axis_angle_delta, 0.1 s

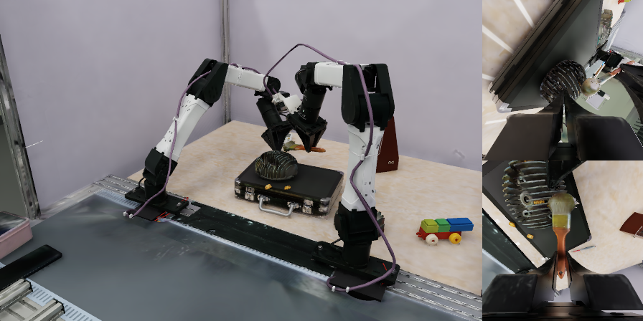R 271 -74 179, 25 28 -93, 92 -38 14, 18. L 318 43 118, -31 -64 -70, -29 -64 71, 0. Camera -836 -459 670, 79 44 -42, 49 -87 0

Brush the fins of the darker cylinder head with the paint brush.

right position: -2.1 -0.4 -0.2; rotation: -0.85 0.49 0.19 3.0; gripper: 0.0
left position: 0.3 0.3 -1.2; rotation: 0.95 -0.22 -0.20 1.4; gripper: 0.0
